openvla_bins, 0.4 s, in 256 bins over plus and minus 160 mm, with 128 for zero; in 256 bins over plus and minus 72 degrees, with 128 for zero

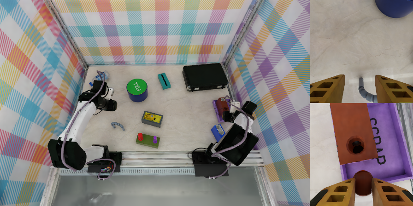R 458 81 979, 6 -2 100, 99 11 -5, 18. L -264 19 915, 6 15 99, 99 9 -7, 37. Camera 967, -1 -50 -87

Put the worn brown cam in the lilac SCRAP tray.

128 131 132 128 128 128 0 128 128 128 128 128 128 103
